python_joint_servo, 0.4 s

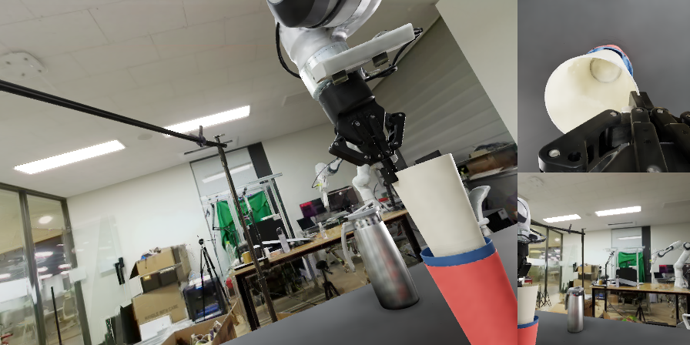R joints 16 -10 11 -141 -3 128 28, 401 187 286, -2 -12 -99, 0 99 -12, 2. Camera 18 389 272, 98 -4 21, 3 -95 -32
arm.servo_j([0.281, -0.166, 0.189, -2.461, -0.048, 2.236, 0.492])
arm.gripper.move(0.002)

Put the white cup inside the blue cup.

arm.servo_j([0.270, -0.022, 0.198, -2.504, -0.108, 2.424, 0.549])
arm.gripper.move(0.000)
